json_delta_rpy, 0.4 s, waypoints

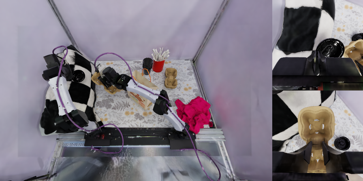R 331 247 230, 53 69 -49, 82 -57 8, 29. L 316 457 312, 67 23 -71, 32 -95 0, 7. Camera -184 4 957, 51 2 -86, 1 -100 -2

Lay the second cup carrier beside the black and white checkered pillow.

{"right": {"position": {"x": -42.7, "y": -12.3, "z": -139.0}, "rotation": {"roll": -15.0, "pitch": 14.5, "yaw": 3.9}, "grip": 0.00}, "left": {"position": {"x": 0.1, "y": 0.0, "z": 0.0}, "rotation": {"roll": 0.0, "pitch": -0.1, "yaw": 0.0}, "grip": 0.00}}
